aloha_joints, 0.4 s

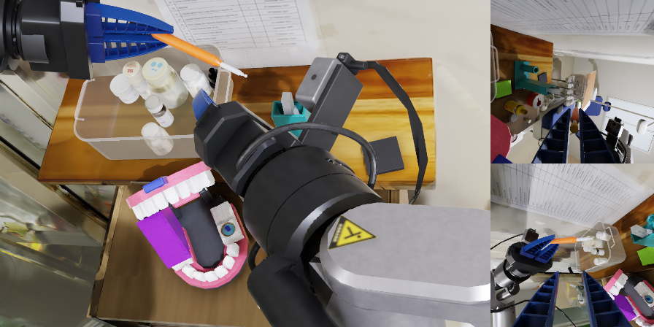R joints -92 -77 68 -139 -32 43 61, 436 15 255, 72 62 -32, -4 -43 -90, 31. L joints -85 61 -55 -54 -36 -73 -114, 531 93 257, 19 -89 -42, 14 -39 91, 11. Camera 151 -195 717, 42 31 -85, 14 -95 -28
[-1.489, 1.073, -0.951, -0.941, -0.628, -1.280, -1.993, 0.11, -1.597, -1.349, 1.186, -2.424, -0.567, 0.759, 1.058, 0.30]

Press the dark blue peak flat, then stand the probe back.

[-1.230, 1.134, -0.839, -1.087, -0.406, -1.179, -2.002, 0.00, -1.594, -1.349, 1.184, -2.428, -0.561, 0.760, 1.060, 0.29]
